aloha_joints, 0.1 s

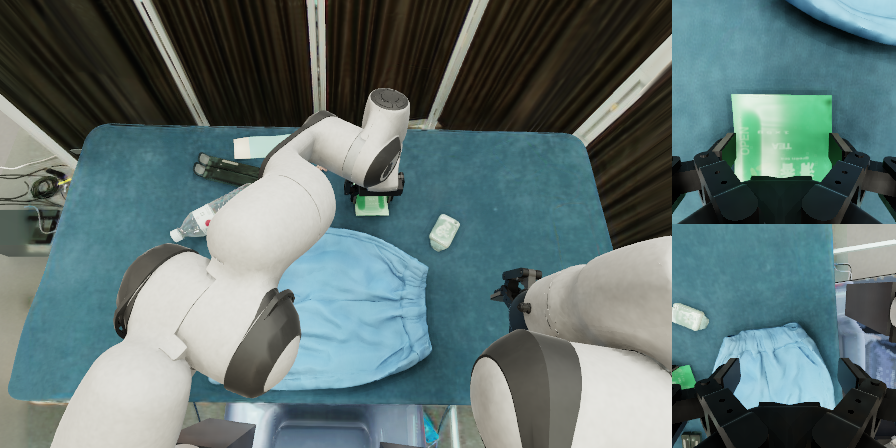R joints -1 -41 0 -153 1 112 46, 331 -253 312, 0 2 -100, -100 3 0, 85. L joints -21 60 -5 -65 0 118 102, 660 -68 11, -14 -1 -99, -15 99 1, 78. Camera 252 -17 865, 36 3 -93, 12 -99 1
[-0.372, 1.043, -0.085, -1.141, 0.005, 2.063, 1.782, 0.91, -0.015, -0.717, -0.004, -2.667, 0.018, 1.953, 0.796, 1.00]

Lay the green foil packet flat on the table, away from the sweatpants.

[-0.367, 0.970, -0.083, -1.201, 0.004, 2.046, 1.765, 0.70, -0.015, -0.717, -0.004, -2.667, 0.018, 1.953, 0.796, 1.00]
